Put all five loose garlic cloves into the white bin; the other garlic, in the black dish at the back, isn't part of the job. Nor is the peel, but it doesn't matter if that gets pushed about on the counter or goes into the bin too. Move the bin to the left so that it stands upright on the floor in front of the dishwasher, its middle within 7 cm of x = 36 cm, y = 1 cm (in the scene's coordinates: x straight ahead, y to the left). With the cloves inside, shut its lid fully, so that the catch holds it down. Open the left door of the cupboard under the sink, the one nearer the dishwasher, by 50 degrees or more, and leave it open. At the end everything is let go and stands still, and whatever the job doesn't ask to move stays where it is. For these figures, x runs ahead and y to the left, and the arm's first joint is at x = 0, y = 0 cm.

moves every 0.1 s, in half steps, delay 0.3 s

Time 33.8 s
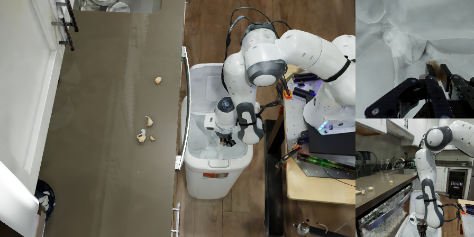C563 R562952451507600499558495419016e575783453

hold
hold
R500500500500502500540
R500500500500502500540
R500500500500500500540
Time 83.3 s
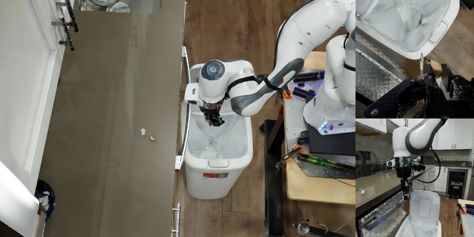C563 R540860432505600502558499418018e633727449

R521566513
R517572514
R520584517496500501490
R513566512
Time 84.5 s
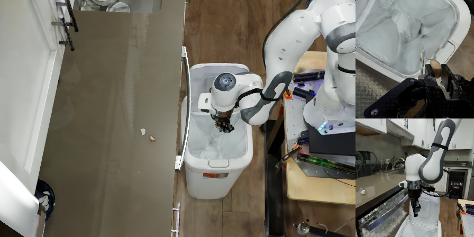C563 R552890439505600501558498418018e617733448

R504578514
R503582511
R502592513
R497576510
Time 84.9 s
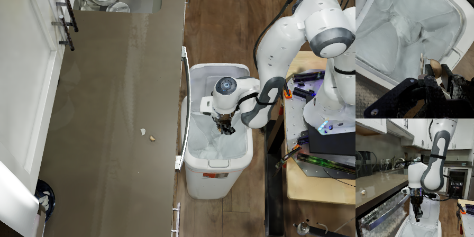C563 R555901442505600501558498419018e608738448

R496582511496500499490
R492586512
R493596515
R490578512
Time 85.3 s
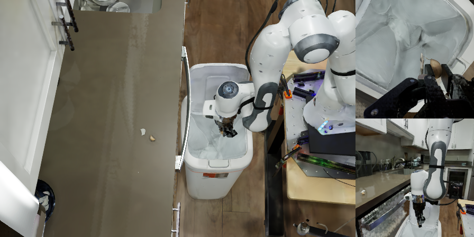C563 R558911444506600501558497419018e600745448

R493586510
R493590510
R494600513
R493580510
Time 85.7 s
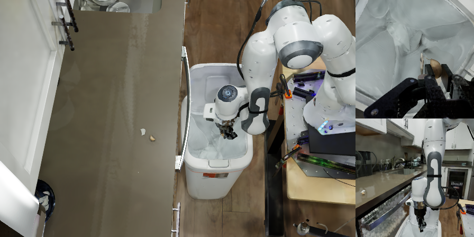C563 R560922446507600500558496418018e591753449

R492584512
R490578512
R491576510
R491570510497498501490
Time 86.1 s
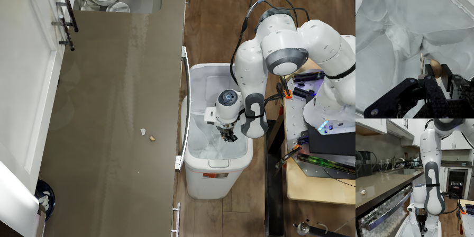C563 R562933448507600500557496418018e584763450

R489562507
R488552505
R487544502
R487538502
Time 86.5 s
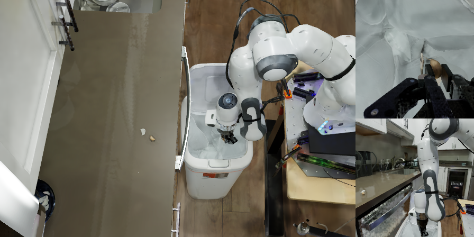C563 R563942450508600501557496418018e580772451

R487534500
R487530500
R487530500
R487528500
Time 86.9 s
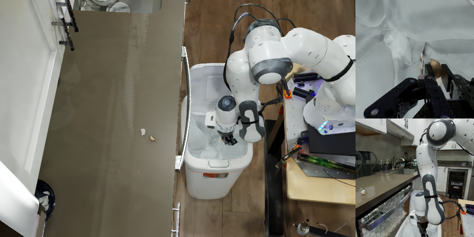C563 R563947451509600501557496418018e577777451

R487524500
R485518500
R486512498
R486510498
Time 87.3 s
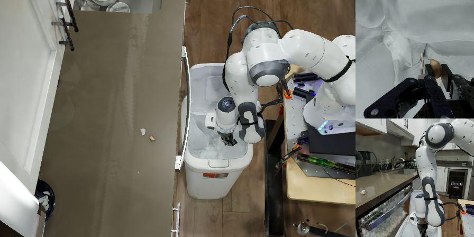C563 R564950451509600501557496418018e576780451

R487508496
R487508496
R489508496
R493506496
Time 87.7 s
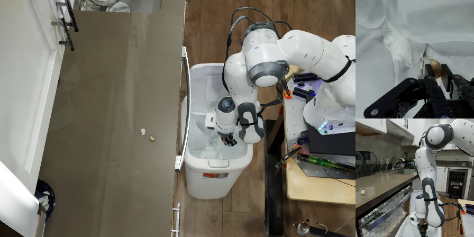C563 R564951452508600501557496418018e576781452

R496504492
R499502491
R500500494
hold
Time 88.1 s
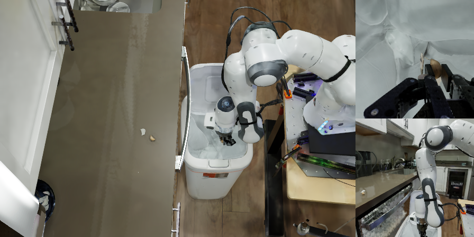C563 R562952452507600500558496419018e576782453

hold
hold
hold
R501498503500500500539
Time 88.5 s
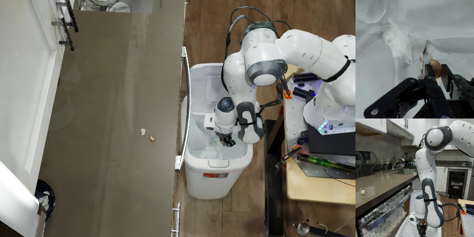C563 R562952451507600499558495419018e576782453

R501498503500500500539
R502498501500500500539
R502498501500500500531
R502498501500500500522
R502498501500500500513
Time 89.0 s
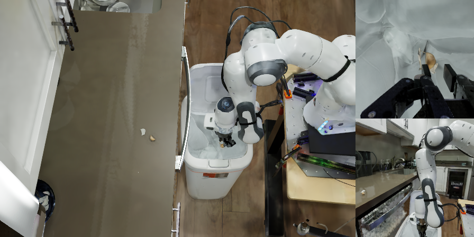C563 R562952451507600499558495419031e575782453

hold
hold
hold
hold
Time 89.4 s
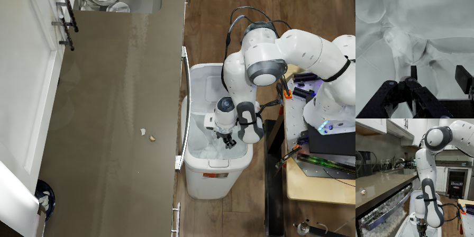C563 R562952451507600499558495419058e576782453

hold
hold
hold
hold
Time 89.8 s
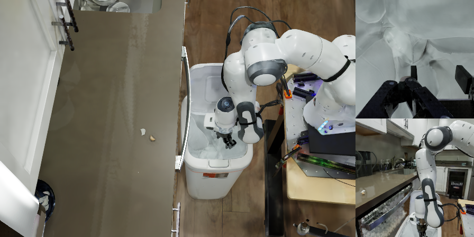C563 R562952451507600499558495419058e576782453

R492450491502514501500
R483404482502526501500
R475358473502538501500
R477328468503546499500
R491362474504536495500
R498358472504536495500
R501356469504540495500
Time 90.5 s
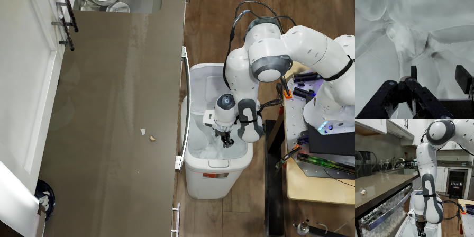C563 R559946450504600499552497415058e578776453

R498344466502546494500
R494328465502550494500
R490320464504550495500
R490316464503552497500
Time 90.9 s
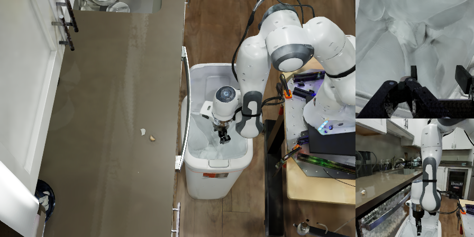C563 R554924446503600499534498406058e590756450

R488318459501552496500
R487322454501552496500
R482328457501550496500
R477332459501550496500
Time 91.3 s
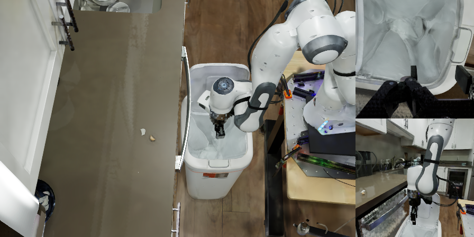C563 R549900442502600500512500401058e607739446

R467336458501550496500
R457338457501550496500
R445344456503548497500
R435350453503548497500
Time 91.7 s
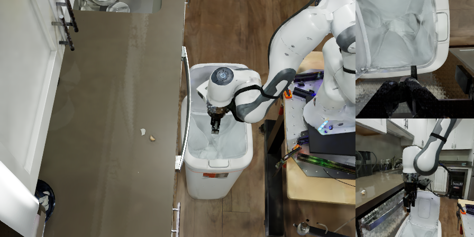C563 R545876436501600499488499401058e626729447

R420362448504546495500
R409372442502544494500
R406404444502538494500
R406434446502534492500
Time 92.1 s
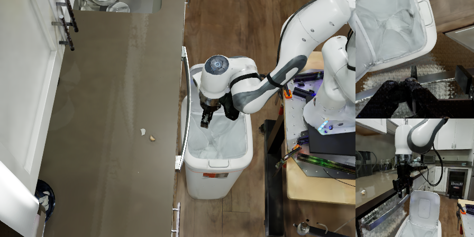C563 R537857432500600499469499405058e635726450

R407460448502532492500
R428480455503524490500
R424490453503524490500
R419494450501524490500
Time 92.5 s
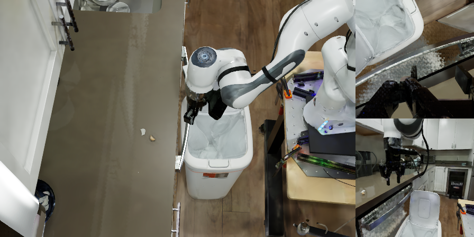C563 R523838426497600499450497414058e633727449

R408494446500526492500
R429496451499520491500
R428498448499522491500
R425496445497524491500
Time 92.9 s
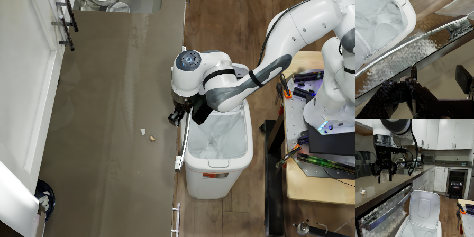C563 R512836423497600500441499419058e625730445

R425494443496524492500
R418502441496524492500
R412510439496526492500
R432512448496520492500
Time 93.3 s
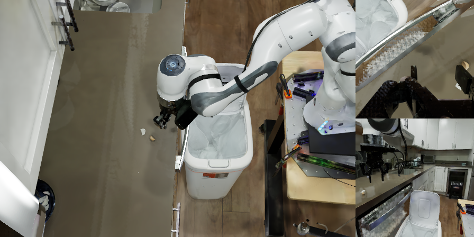C563 R501836419497600501434499425058e616735442

R446530452499516491500
R462542459499512491500
R473538464497508491500
R485538466496506492500
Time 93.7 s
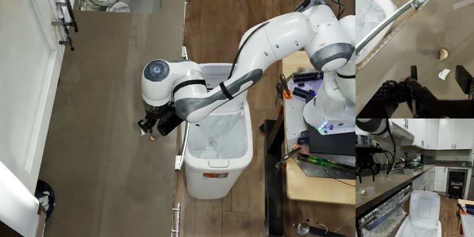C563 R490837415496600501427498432058e607741439

R492534470495506494500
R496528472495506494500
R496520472495506496500
R494518471494504498500
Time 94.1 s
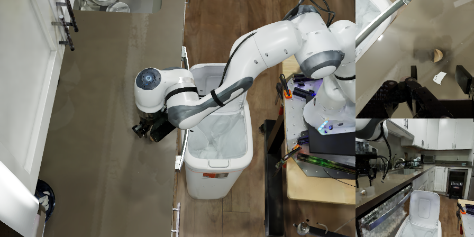C563 R486843414498600502426500433058e602745437

R494516473494504498500
R496518474494504498500
R498518474494504498500
R499518475494504498500
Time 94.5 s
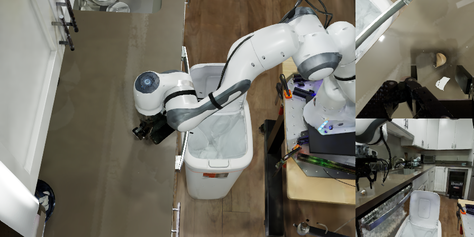C563 R486847414499600503425501433058e600747436

R504518474494504498500
R504514474494504498500
R506508475494504498500
R504504474494504498500
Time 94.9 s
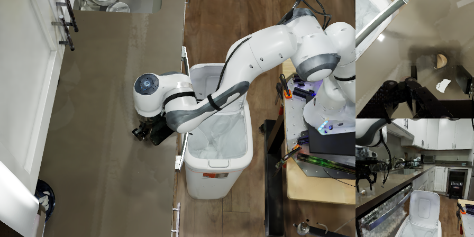C563 R486850414499600503425501433058e599747436

R504502474494504498500
R504502474494504498500
R504502474494504498500
R503502476494504498500
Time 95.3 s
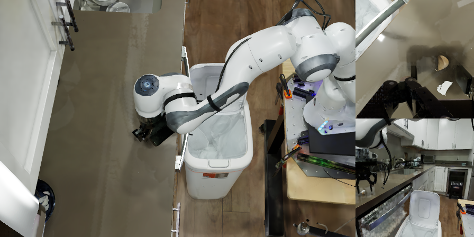C563 R486851415499600503425502433058e599748436

R502502482
R502502488
R499500496
hold
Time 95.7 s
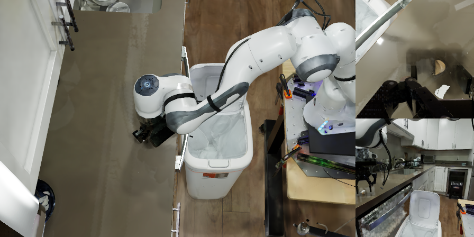C563 R487851413500600501425500434058e599748436

R497498501
R497498503
R497498503
R497498503
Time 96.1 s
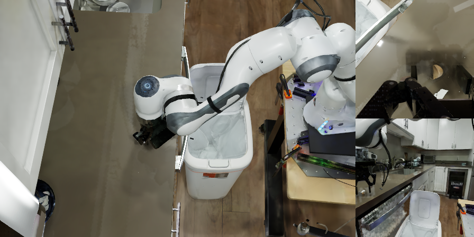C563 R487851411500600500424500435058e599748435

R497498503
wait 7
R503500499500500500460
R503500499500500500460
R503500499500500500460
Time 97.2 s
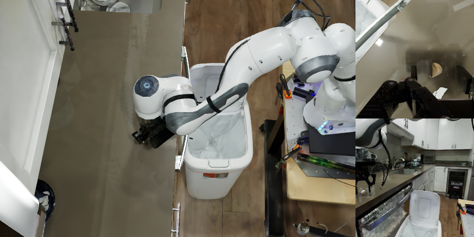C563 R486851411500600500424500435058e599748435

R502500501500500500460
R502500501500500500464
R502500501500500500473
R503500499500500500483
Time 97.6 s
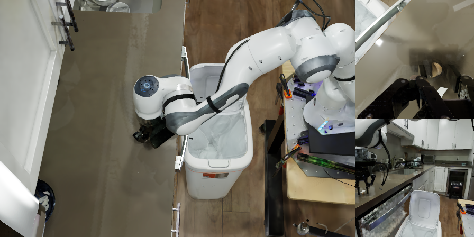C563 R486851411500600500424500435036e599748435

R502500501500500500488
R502500501500500500488
R502500501500500500488
hold
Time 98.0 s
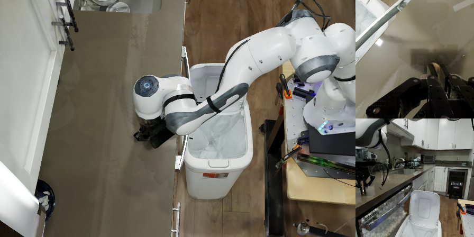C563 R486851411500600500424500435012e599748435

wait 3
R506476500
R509454499
R536420507500498500490
R562394515501496498490
R588410527501490498490
R608438536503486499490
R619468543503484499490
R597488538504486499490
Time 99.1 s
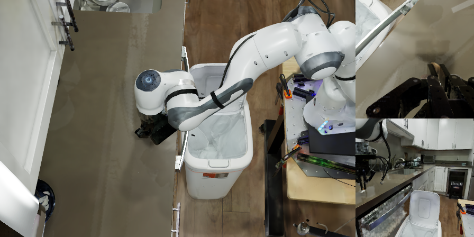C563 R489842411500600499424499435012e603744436

R593498539504484501490
R590502541505482504490
R596504542505480506490
R577500534505484506490
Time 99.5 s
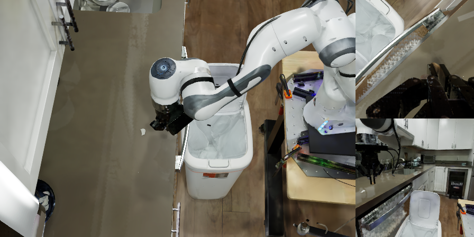C563 R501836414503600498427500432012e612736440

R579506535504484508490
R580514538504482508490
R589524542504480508490
R570520536504482508490
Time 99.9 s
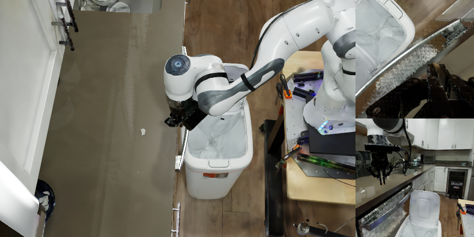C563 R513837418505600498431502428012e621732443

R566530537504482508490
R563540539504482508490
R567554542502480507490
R552544535502484507490
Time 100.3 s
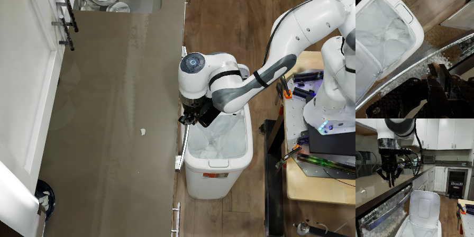C563 R524841423505600498436502424012e629728447

R548550536502482507490
R544554535502482507490
R548566536502480507490
R537552530502482507490
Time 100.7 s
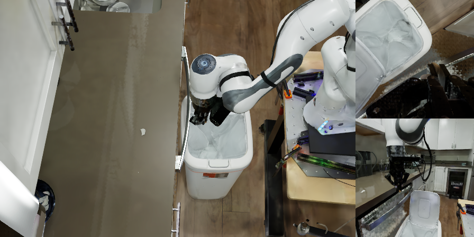C563 R533849426506600498440502420012e633727449

R535556530502482507490
R531562528502480507490
R532576531502480507490
R526562525503482505490
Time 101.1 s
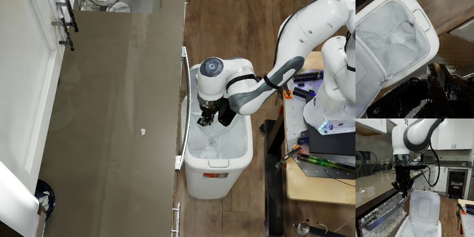C563 R539857430506600498445502417012e634727449

R521570525501482504490
R520576523501482504490
R521588525501480504490
R517572520499484504490
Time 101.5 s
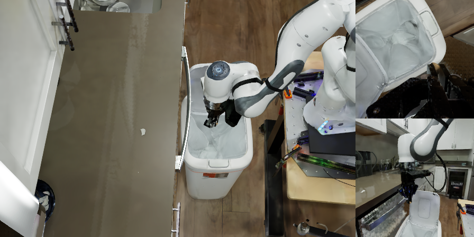C563 R544867433505600499451502413012e632727449

R515576519499484502490
R513578519499482504490
R515588519499480504490
R512572514499484504490
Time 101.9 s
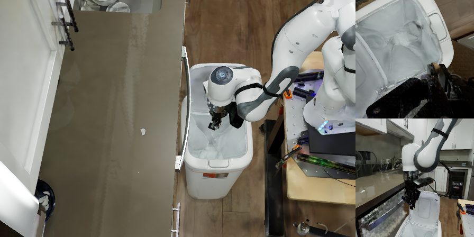C563 R548878436505600500457502410012e626729447

R513578512499484504490
R511582512499482504490
R513592512499480504490
R510576509499482502490
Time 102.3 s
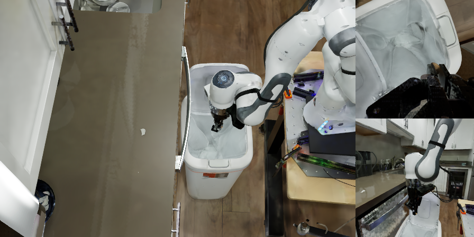C563 R551887439506600500462502407012e620732445

R510580509497482501490
R506584508497482503490
R503592509497480503490
R498576506497484503490
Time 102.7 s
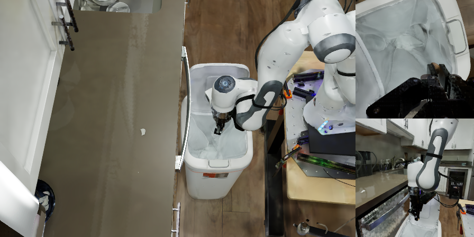C563 R554899442506600500469502405012e610738444

R498582506497484503490
R497586503497482503490
R498596506496480505490
R497578501497484503490
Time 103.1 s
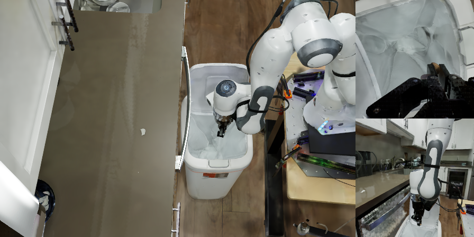C563 R557910445507600500475502403012e601744445

R497584501497484503490
R496588501494482505490
R497596501494478505490
R496578499494482505490
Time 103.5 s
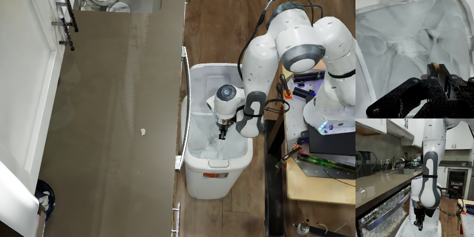C563 R559922447508600501481502402012e592753446

R496582501494482505490
R495576496494482505490
R494574494494482505490
R494568492494484505490
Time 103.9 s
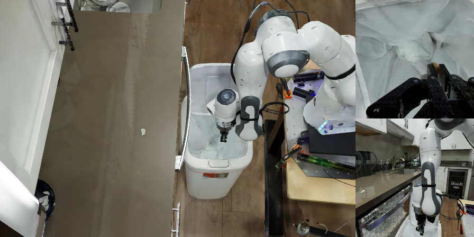C563 R561933450509600501487502401012e584763448

R492558491494486506490
R490548491494486506490
R488540490494488506490
R489532488494488506490
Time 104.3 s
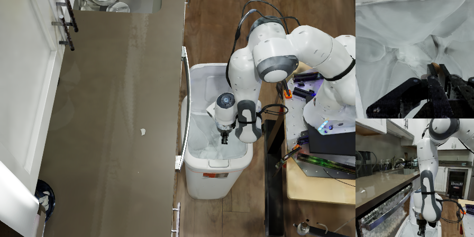C563 R563942452509600501492502400012e580772450

R487528488494490506490
R490524486494490506490
R490524486494490506490
R490524486494490505490
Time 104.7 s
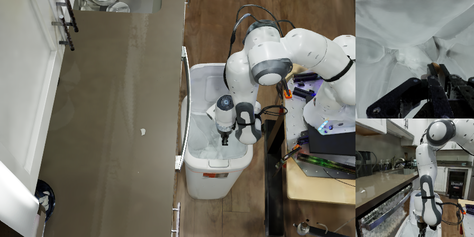C563 R563948453509600501495502400012e577777451

R490518486496492505490
R488512486496492507490
R488508486496492507490
R488504486496492507490
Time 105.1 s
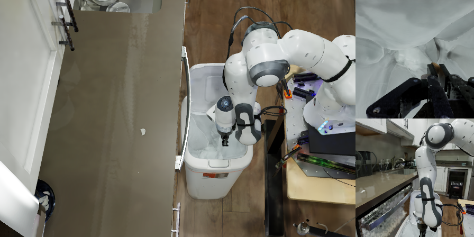C563 R564951453510600501497501400012e576780451

R488504486496492505490
R488502486496494505490
R490502486496494505490
R495502490
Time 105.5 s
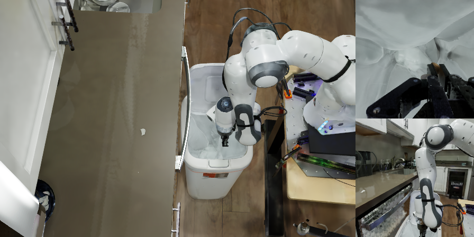C563 R564951453509600501497502400012e576781451

R498502493
R499502496
hold
hold
